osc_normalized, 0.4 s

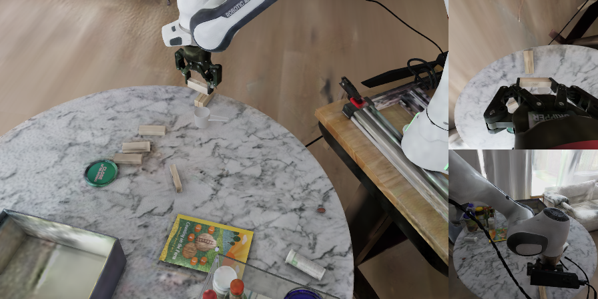R 485 -439 87, 1 0 -100, -52 85 0, 75. Camera 801 377 871, -28 -57 -78, -90 43 0

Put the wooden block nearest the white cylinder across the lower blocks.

[-0.056, -0.082, -0.089, -0.006, 0.000, 0.073, 0.20]
